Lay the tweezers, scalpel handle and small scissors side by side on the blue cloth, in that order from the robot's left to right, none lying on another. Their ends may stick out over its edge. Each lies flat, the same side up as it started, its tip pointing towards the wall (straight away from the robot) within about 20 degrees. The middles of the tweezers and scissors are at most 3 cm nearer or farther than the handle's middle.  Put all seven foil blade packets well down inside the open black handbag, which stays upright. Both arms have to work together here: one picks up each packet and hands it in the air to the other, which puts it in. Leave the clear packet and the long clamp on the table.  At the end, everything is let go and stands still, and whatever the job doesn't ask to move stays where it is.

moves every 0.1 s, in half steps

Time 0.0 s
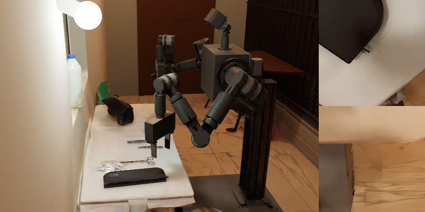C521 R500676797499600500490499599086e517648836 L500686593501600504561496579086e540658570

R495502489e497500494
R482512456496502500500e485504474 L496498502
R467522414494506501500e473508449 L496498502
R453530372492508503500e464508422
R444536339491506507500e460506399
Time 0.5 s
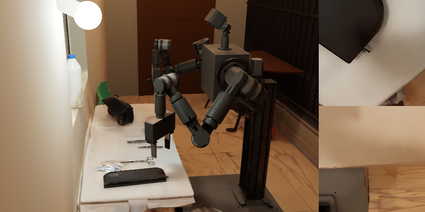C521 R491681776497600496494504600086e512650823 L500686593501600504561496579086e540658570

R443540315493504513500e462504379
R445542297494504519500e472500364
R452536284493500527500e483496355
R464524281492494535500e497490355
R478510285492490541500e511486358
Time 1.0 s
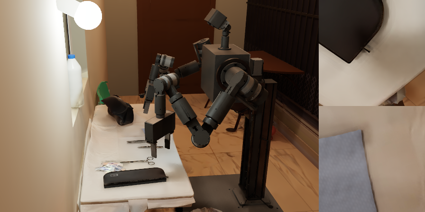C521 R477689722472595489492509599086e507649789 L500686593501600504561496579086e540658570

R491494296489488543500e522484368
R503480315488484541500e530484385
R514474345490484535500e532484407
R518474383491486527500e527486430
R515482431494492517500e518492462
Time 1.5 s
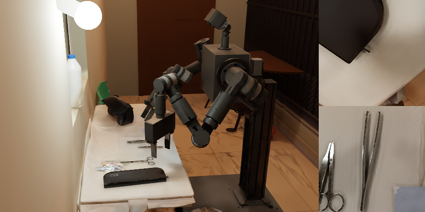C521 R479684681446581475476514596086e514645764 L500686593501600504561496579086e540658570

R509494475497498506500e507498487
R504502496
R502504500
hold
hold
R502502500500500498460 L500500500500500500460
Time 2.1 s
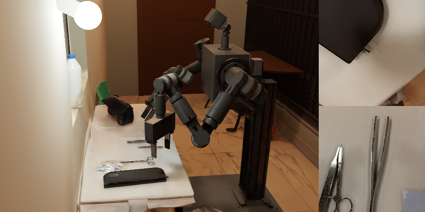C521 R479683680445580475476514596075e514644762 L500686593501600504561496579075e540658570

R502500500500500500460 L500500500500500500460
R500500500500500500460 L500500500500500500460e504488480
R500502500500500500474 L500500500500500500472e504488480
R500500500500500500489 L502500498500500500487
L500500500
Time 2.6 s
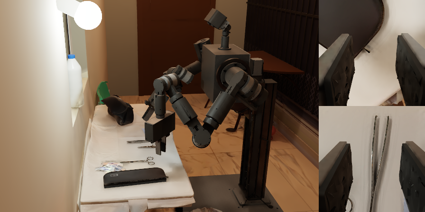C521 R479683680445580475476514596026e514644762 L500686593501600504560496580024e541657568

hold
hold
hold
hold
hold
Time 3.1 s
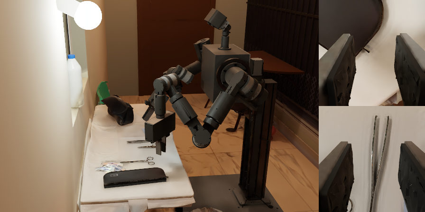C521 R479683680445580475476514596025e515645762 L500687593501600505561496579023e541657568

hold
R499532494e506510499
R494602479500504500500e521532496
R495654473e531548491
R502628482e529540493
R503558494e512518497
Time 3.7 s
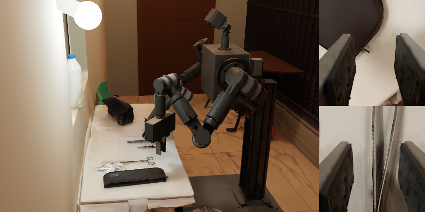C521 R479708675445580476477513597025e519652761 L500687593501600505561496579023e541657568

R500512498
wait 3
R500502500
R500504500
hold
R500502500
R500504500
R500506500e510514499
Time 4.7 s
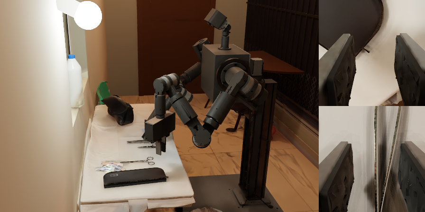C521 R478710675444579476477514596025e520653761 L500687593501600505561496579023e541657568

R500506500e510514499
R502506500
R500504500
R500506500
R500506500
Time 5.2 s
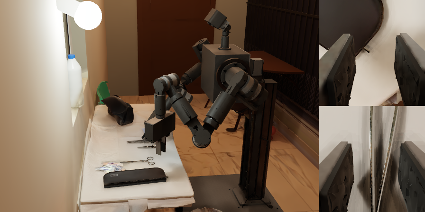C521 R478711675444580476478514597025e521655761 L500687593501600505561496579023e541657568

R500504500
R500504500
R500506500
R500506500
R500506500
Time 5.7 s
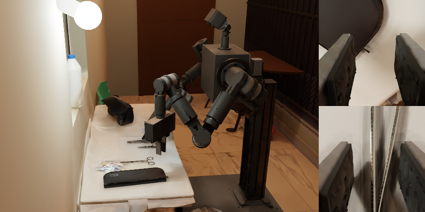C521 R478712675444579476477514596025e521655761 L500687593501600505561496579023e541657568

R500506500
R500500500
R500500500
hold
R500500500
R502498502
R504496502
hold
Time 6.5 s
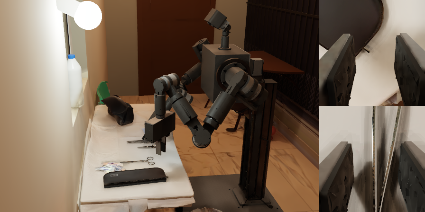C521 R478712675444579475477514596025e521655761 L500687593501600505561496579023e541657568

hold
hold
R500502500500500500475
R498502500500500500475
R500500500500500500493
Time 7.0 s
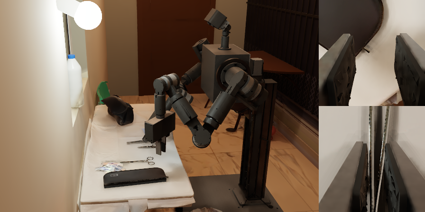C521 R478712675444579475477514596008e521655761 L500687593501600505561496579023e541657568

R500500500500500500493
R500500500500500500493
hold
R500452500
R500404500
R498432498
R498482498
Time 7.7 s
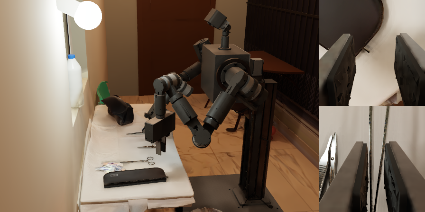C521 R478700675444579475477514596008e518649761 L500687593501600505561496579023e541657568

hold
hold
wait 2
R507502509502502500493e502506502
R525504533508504497493e508518505
R544504559513508495493e517534508
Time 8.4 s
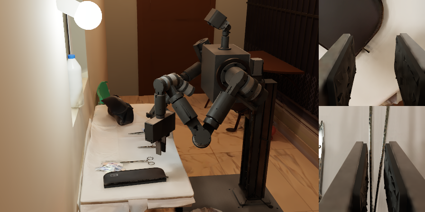C521 R482700680445581480480510597008e519651761 L500687593501600505561496579023e541657568

R554500578515512495493e523544508
R553496586517514494493e527544509
R544494577515512493493e525538507
R529494551508508497493e515524506
R512498521e506510505
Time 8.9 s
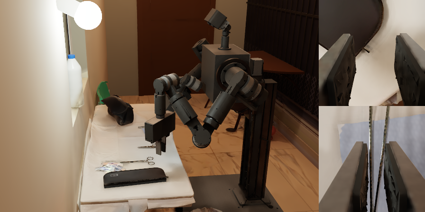C521 R492699697447584495489500599008e524660763 L500687593501600505561496579023e541657568

R502500504
hold
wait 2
R500518500e497504508
R500554502e494508519
R500562504e496510522
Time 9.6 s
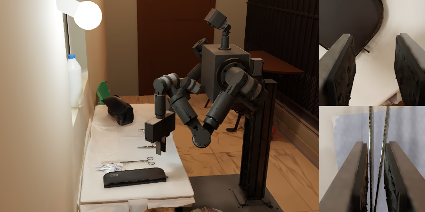C521 R492706698447584495490500599008e523661765 L500687593501600505561496579023e541657568

R500532504e499506512
R500506500
hold
hold
hold
R500500500500500500519
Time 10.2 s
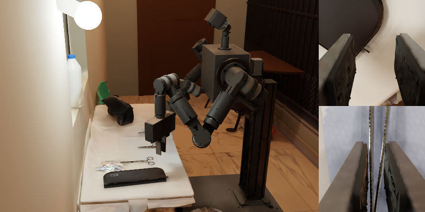C521 R492708698447584495490499599013e523661766 L500687593501600505561496579023e541657568

R500500500500500500519
R498482500501500492508
R496464500502500484500
R492444523500500482500
R491432547500500482500e461466524
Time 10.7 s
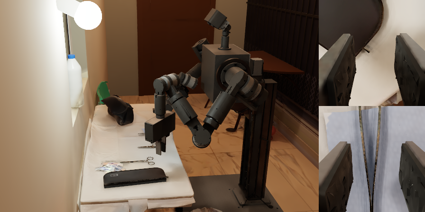C521 R492700701457590495490500599026e520657766 L500687593501600505561496579023e541657568

R488428559502502484500e459464526
R486426559504500484500
R492458533501500492500
R497490508
hold
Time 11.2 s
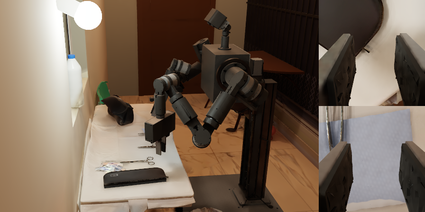C521 R490688710464593496490500599026e514652770 L500687593501600505561496579023e541657568

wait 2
L498500504e498500504
L492506519500492500500e492504515
L484512539500484500500e485508529
L476518560498480500500e477510544
L470520575498476502500e472510555
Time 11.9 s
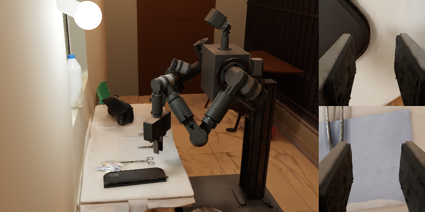C521 R490689710464593496490500599026e514652770 L496690602501600503550497587023e537658575

L469520589498472504500e471510565
L467516601497470506500e470508575
L466510611497470508500e469504583
L468504615499470512500e473500586
L470498615501470514500e477498584
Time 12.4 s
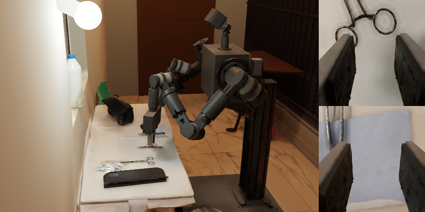C521 R490689710464593496490500599026e514652770 L488693630493600500522501598023e530660595

L474490614500472516500e481492585
L479484606500474516500e486490579
L484480595502478516500e491488569
L488480579505482515500e494490556
L492484559503488512500e498492542
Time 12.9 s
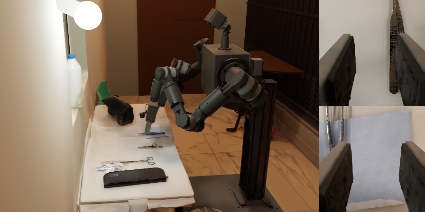C521 R490689710464593496490500599026e514652770 L483689655479598499500501600022e527657612

L496490536501494508500e498494524
L499496514e499498510
hold
hold
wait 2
L500510502500500496500e500500500
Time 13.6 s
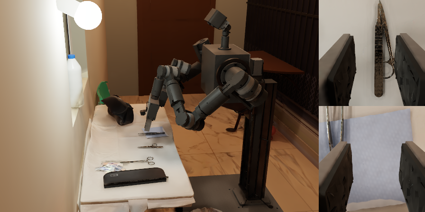C521 R490689710464593496490500599026e514652770 L482688658477597499498500600022e527657615

L497538506499500488500e502502500
L499572510498500480500e502504500
L503592510501500474500e502506498
L507596507501500474500e504506498
L508584501502498478500e502506498
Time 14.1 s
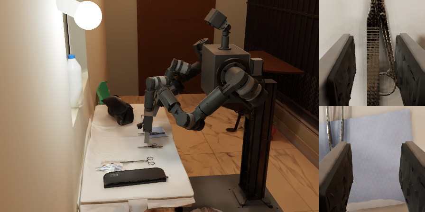C521 R490689710464593496490500599026e514652770 L482707660495600499498501600022e527657615

L506556501502498484500e502504498
L504522500501498494500e500500500
hold
hold
hold
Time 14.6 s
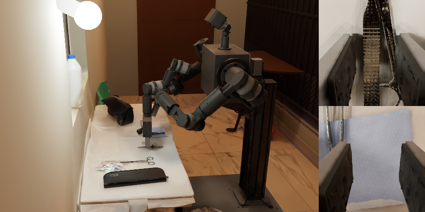C521 R490689710464593496490500599026e514652770 L483712660500600500497500600022e527658615

hold
L500502498
L500504498
hold
L500504498
L500504498e495492489
L500504500e493492489
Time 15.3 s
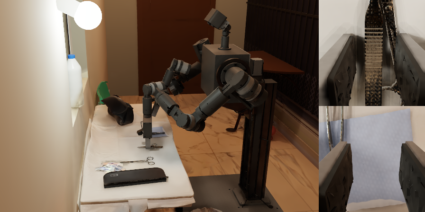C521 R490689710464593496490500599026e514652770 L484714660500600500498500600022e527658614

L500506500
L500506500
L500500500
L500500500
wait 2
L500500500500500500478
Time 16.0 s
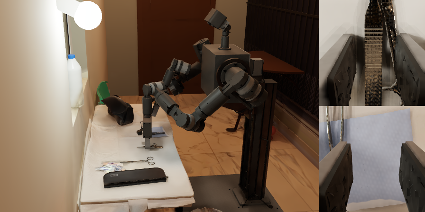C521 R490689710464593496490500599026e514652770 L483714660500600500498500600016e527657613

L500500500500500500478
L500500500500500500491
L500500500500500500491
L500500500500500500491
hold
L500468500
L500436500
L498456500
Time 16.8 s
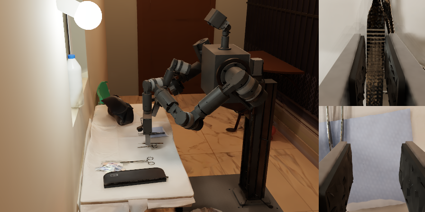C521 R490689710464593496490500599026e514652770 L483707659500600500497500600010e526655613

L500488502
L500498500
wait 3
L497498508500496500491e498496504
L494492523502488502491e495486512
L487482545503478506491e490474521
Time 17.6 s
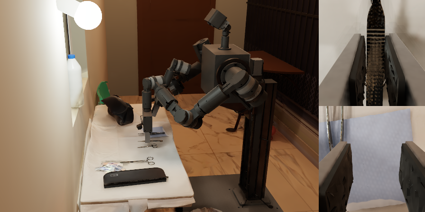C521 R490689710464593496490500599026e514652770 L483706663499600500490500599010e524652615

L482472560503470508491e485462531
L481468570503464510491e484454537
L480466572505460511491e486452539
L483466569507462511491e490454537
L486468559505466511491e492458533
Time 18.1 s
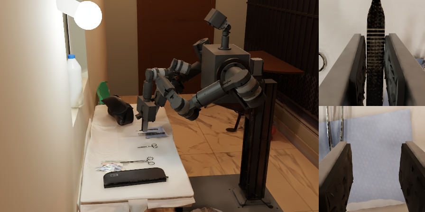C521 R490689710464593496490500599026e514652770 L478698680489599502456493590010e521642624

L487474545505474509491e495464528
L491484527504484504491e498478516
L497494510502494502491e499490508
hold
hold
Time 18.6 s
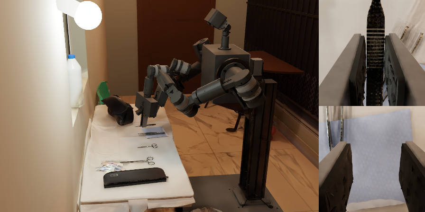C521 R490689710464593496490500599026e514652770 L477695685486599503448490585010e521637627

hold
hold
R497500490500492504500e500500498
R492500463501474514500e502500496
R489502436501456524500e505502494
R492500423503446530500e507504493
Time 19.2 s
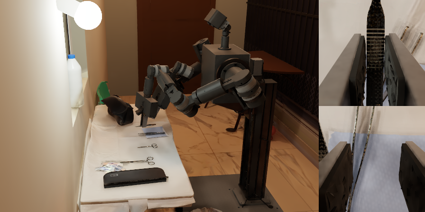C521 R488689701454588488467496594026e514652769 L477695685486599503448490585010e521637627

R498498427505448531500e507506495
R501498450504464521500e504504496
R502500480501486508500e502502500
R500500496
hold
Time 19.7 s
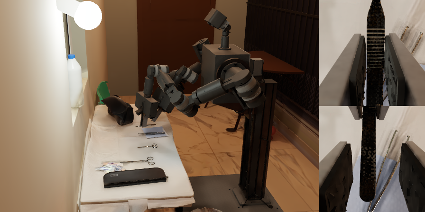C521 R488688692447582479448489585026e515653769 L477695685486599503448490585010e521637627

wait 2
R492512495e500502504
R477536490e499504508
R473542491e497504510
R486522497e497502506
R498504500
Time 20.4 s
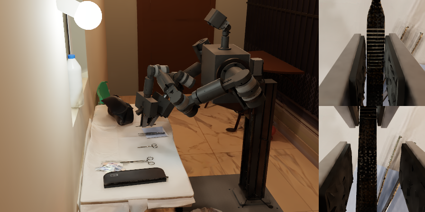C521 R484694691447582479449489585026e515653770 L477695685486599503448490585010e521637627

hold
hold
hold
R500500500500500500474
R500500500500500500474
R500500500500500500490
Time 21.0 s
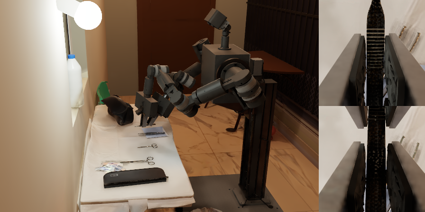C521 R484694690447582478448490585011e515653770 L476695686486599504448489584010e521637627

R500500500500500500490
R500500500500500500490
hold
L500500500500500500515
L500498500500500500515
L500476500500500500507
L500456500
L500470500
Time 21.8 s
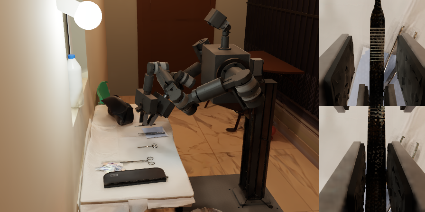C521 R484694690447582478448490585011e515654770 L476690685485599503448490585024e520635627

L500492502
hold
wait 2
R503506508498508496490e504508500
R515522532495526489490e518530502
R528540555492544485490e534550504
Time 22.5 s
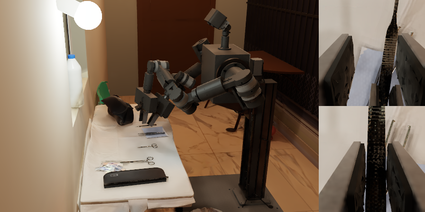C521 R486698695449584484460494592011e517657770 L476689685485599503448489585024e520634628

R539550568492554483490e546560503
R539544566493552485490e546552501
R529528545497534490490e532534499
R512512517500512496490e514512499
R502502502
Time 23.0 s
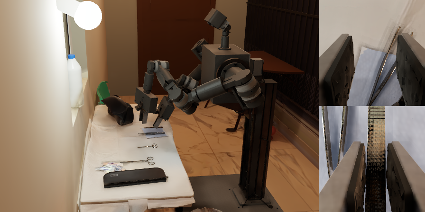C521 R492705707453588495489500599011e525667771 L476689685485599503448489585024e520634628

hold
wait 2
R500512500e499502506
R500534500e497504514
R500540502e496504516
R500522502e497502510
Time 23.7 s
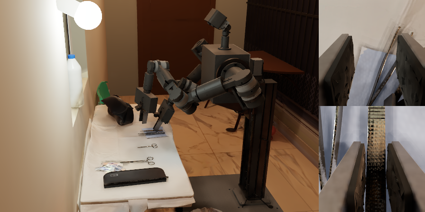C521 R493710706453588495489500599011e525667772 L476689685485599503448489585024e520634628

R500506500
hold
hold
hold
R500500500500500500516
R500500500500500500516
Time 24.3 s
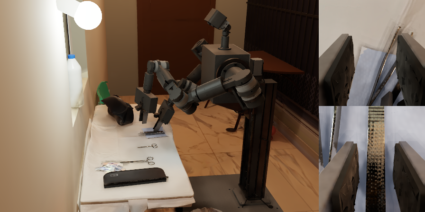C521 R493711706453588495489500599023e524666773 L476689685485599503448489585024e520634628

R498482500501500492507
R496464500502500484500
R492446517500502482500e460456500
R492436535502500484500e454456513
R487430543501500486500
